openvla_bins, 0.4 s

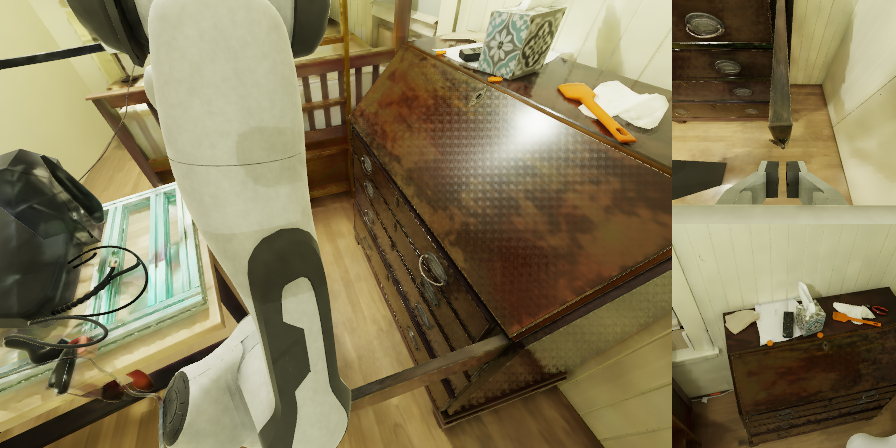R -21 334 490, 56 47 68, 26 68 -68, 6. Camera 528, -9 -69 -72

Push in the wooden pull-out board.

132 127 129 128 128 128 22
